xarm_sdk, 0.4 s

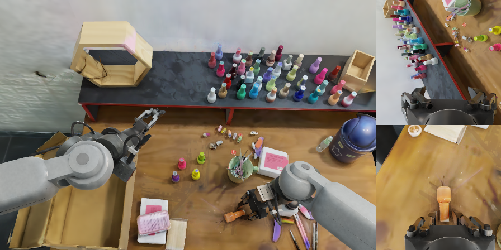R 304 -186 15, -13 35 -93, 94 35 0, 34. L 483 82 321, 64 -40 -66, -47 47 -75, 89. Camera 109 -12 1076, 44 1 -90, 2 -100 0
right.set_servo_cartesian([304.4, -186.3, 15.0, 179.8, -22.2, 110.7])
right.set_gripper_position(324)
left.set_servo_cartesian([482.9, 82.4, 321.4, -131.3, 6.7, -127.6])
left.set_gripper_position(850)

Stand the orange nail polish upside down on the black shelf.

right.set_servo_cartesian([304.6, -184.8, 14.4, 180.1, -22.3, 110.5])
right.set_gripper_position(0)
left.set_servo_cartesian([483.0, 82.3, 321.6, -131.2, 6.7, -127.6])
